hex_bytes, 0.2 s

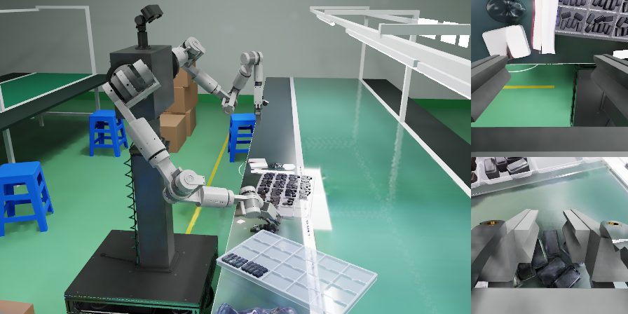R 165 898 1653, 35 69 63, 88 0 -48, 24. L 124 624 2256, 2 100 -1, -11 -1 -99, 74. Camera 923, 0 34 94, 100 0 0

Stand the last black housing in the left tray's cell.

7F28017EF800800800A7E800800800800800800000
